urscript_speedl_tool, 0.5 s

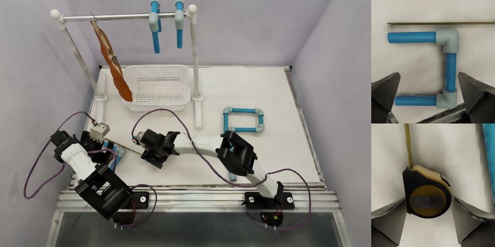R -120 949 351, -39 90 18, 41 0 91, 63. L -360 877 351, 25 79 55, 92 -1 -40, 86. Camera 967, 0 87 49, 100 0 0

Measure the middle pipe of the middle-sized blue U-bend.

speedl(in_tool([0.000, 0.001, 0.000, 0.00, 0.00, 0.00]), a=5) # right
rq_move(167) # right
speedl(in_tool([-0.003, 0.003, 0.001, 0.00, 0.00, 0.00]), a=5) # left
rq_move(6) # left
